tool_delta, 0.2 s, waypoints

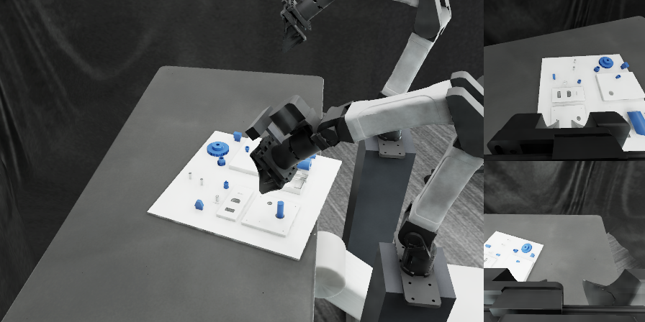R 130 600 1353, -74 67 5, 10 4 99, 74. L 56 726 857, -63 71 30, 43 0 90, 24. Camera 829, 0 61 80, 100 0 0

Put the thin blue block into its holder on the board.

R500499500499500500500 L521488534503500496501
